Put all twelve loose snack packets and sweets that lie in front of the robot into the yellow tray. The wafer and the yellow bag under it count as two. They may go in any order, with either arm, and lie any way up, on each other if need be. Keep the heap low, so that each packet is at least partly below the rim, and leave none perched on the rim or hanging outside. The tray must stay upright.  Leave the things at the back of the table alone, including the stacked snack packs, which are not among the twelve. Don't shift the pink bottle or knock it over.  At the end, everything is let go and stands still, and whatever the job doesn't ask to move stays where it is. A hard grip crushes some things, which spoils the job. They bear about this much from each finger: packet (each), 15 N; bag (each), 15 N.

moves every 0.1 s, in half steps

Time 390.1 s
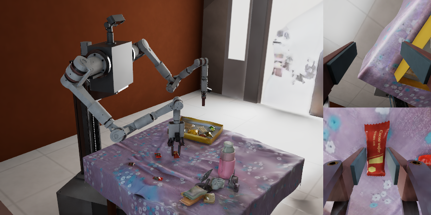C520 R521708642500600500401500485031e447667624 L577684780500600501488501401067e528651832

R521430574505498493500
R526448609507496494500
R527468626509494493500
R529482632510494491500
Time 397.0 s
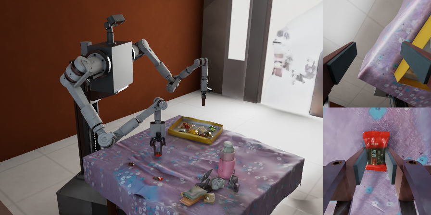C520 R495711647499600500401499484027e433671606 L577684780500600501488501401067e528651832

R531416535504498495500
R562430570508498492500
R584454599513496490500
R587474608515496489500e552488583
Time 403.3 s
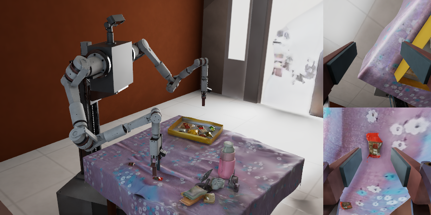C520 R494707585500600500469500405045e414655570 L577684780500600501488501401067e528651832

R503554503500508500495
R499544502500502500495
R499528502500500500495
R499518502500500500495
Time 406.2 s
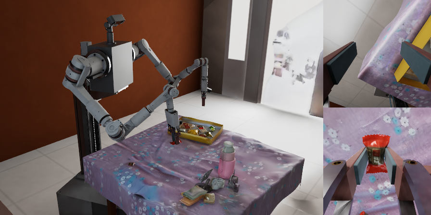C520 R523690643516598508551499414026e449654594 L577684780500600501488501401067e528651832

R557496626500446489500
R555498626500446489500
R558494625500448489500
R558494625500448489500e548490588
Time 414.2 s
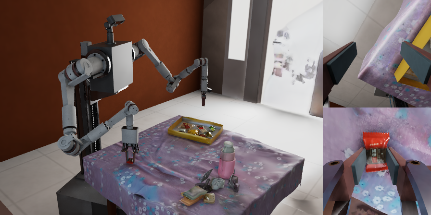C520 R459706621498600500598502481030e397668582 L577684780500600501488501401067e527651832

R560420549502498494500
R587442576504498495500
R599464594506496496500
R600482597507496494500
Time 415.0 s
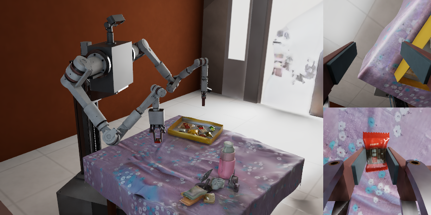C520 R498695656505600508599496484030e441667607 L577684780500600501488501401067e527651832

R598496598506498496500e570480580
R596494597506496496500
R598494596506496496500
R596496595506496496500
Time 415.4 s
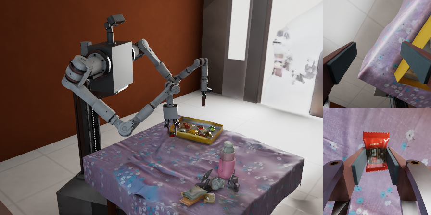C520 R520694677508599513599493485030e455661622 L577684780500600501488501401067e527651832

R595496594506496496500
R598494598504496495500
R593498594504498495500
R593504594503498497500
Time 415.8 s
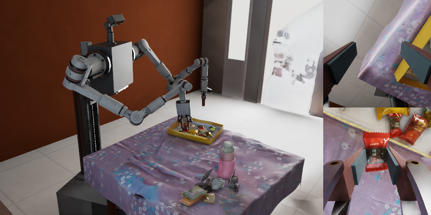C520 R541695697512598517599490486030e466651637 L577684780500600501488501401067e527651832

R580518582503498499500
R570528571e527456574
R542542544503498499500e509480551
R518548529
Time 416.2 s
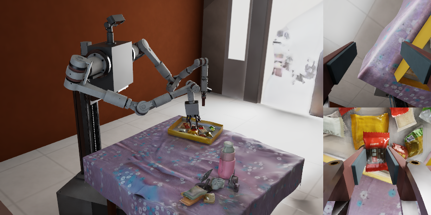C520 R554701709514597519599489488030e472644650 L577684780500600501488501401067e527651832

R504542510
R500532500
R498516499
R497504501
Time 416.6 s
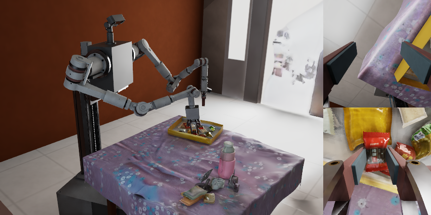C520 R555707709513597518599489487030e471645651 L577684780500600501488501401067e527651832

hold
hold
R500498500500500500520
R500496500500500500520
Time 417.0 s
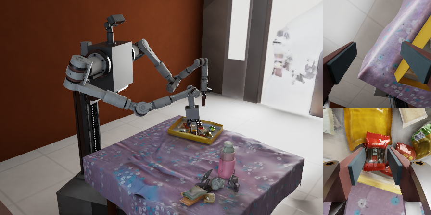C520 R555707709513597518599489487040e471645650 L577684780500600501488501401067e527651832

R497484497500500500514
R496472494
R492446488500502500500
R489420480499504502500
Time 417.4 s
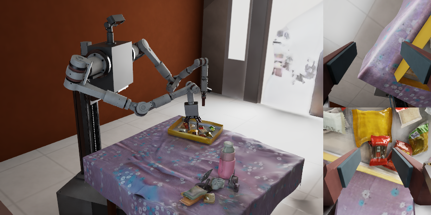C520 R552699707512598518599490487048e472644649 L577684780500600501488501401067e527651832

R488408471501506503500
R484404465500506504500
R486420466501504503500
R492434473500504500500
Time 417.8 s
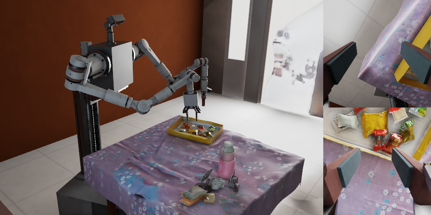C520 R549681701510598517598493483048e475639644 L577684780500600501488501401067e527651832

R493458480
R496472490
R498486495e498502506
R501496498e497504507
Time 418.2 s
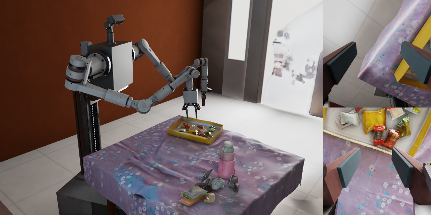C520 R549676698511598517598492482048e476638643 L577684780500600501488501401067e527651832

hold
hold
hold
hold
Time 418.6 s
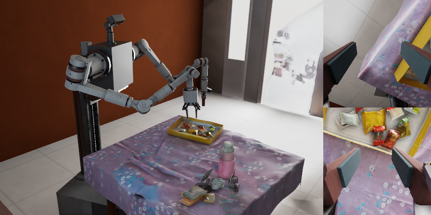C520 R549676698511598517598492482048e475638644 L577684780500600501488501401067e527651832

hold
hold
hold
hold
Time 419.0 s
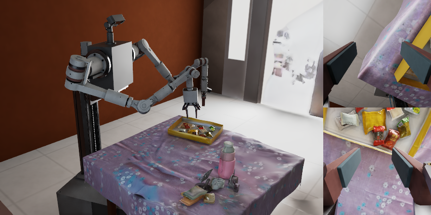C520 R549676698511598517598492482048e475638644 L577684780500600501488501401067e527651832

hold
hold
hold
hold
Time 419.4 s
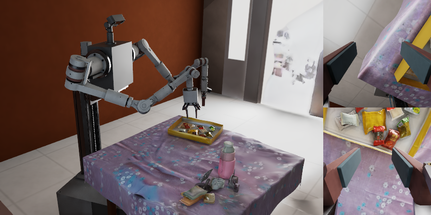C520 R549676698511598517598492482048e475638644 L577684780500600501488501401067e527651832

done
